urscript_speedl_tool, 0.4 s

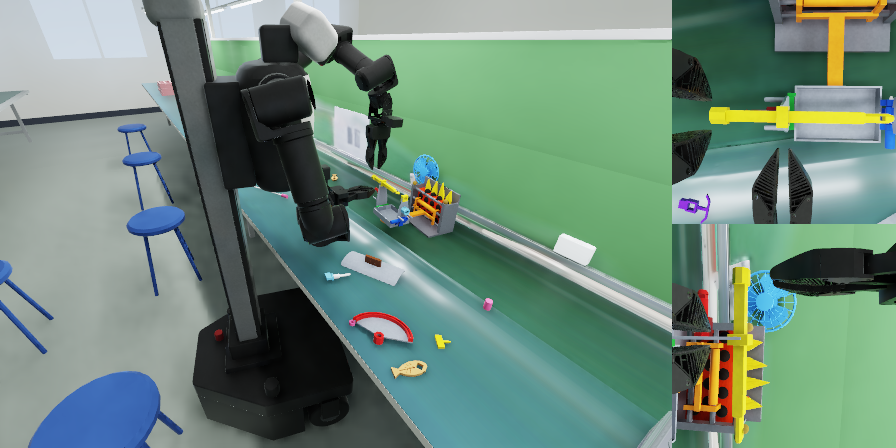R 137 503 1097, 92 0 40, 40 -3 -92, 10. L 158 438 1181, -1 100 -7, -92 -4 -40, 25. Camera 647, 0 51 86, 100 0 0

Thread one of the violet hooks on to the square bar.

speedl(in_tool([0.000, 0.000, -0.001, 0.00, 0.00, 0.00]), a=5) # right
rq_move(225) # right
speedl(in_tool([-0.074, -0.006, -0.083, -0.20, 0.43, 0.03]), a=5) # left
rq_move(188) # left
